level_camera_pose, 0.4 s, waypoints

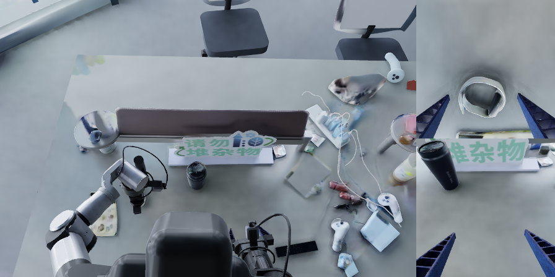R 168 1169 272, -13 55 82, 99 2 15, 103. L -269 1283 422, 0 100 0, 17 0 -98, 102. Camera 1301, 2 87 49, 100 -2 0
R542792318487555582599502515103 L433821355500600500517500402102

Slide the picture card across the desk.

L425814353500600500518500402103
